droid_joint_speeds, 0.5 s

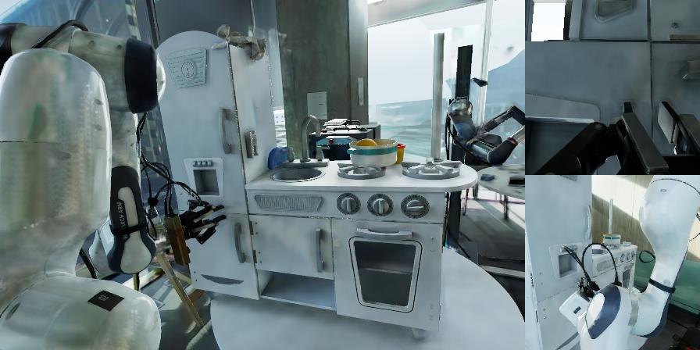R joints 19 17 34 -142 -113 85 64, 509 247 -83, 93 -35 7, 8 0 -100, 30. Camera -65 -359 220, 77 59 -24, 58 -81 -10

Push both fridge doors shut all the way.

[0.00, 0.00, 0.00, 0.00, 0.00, 0.00, 0.00, 0.66]
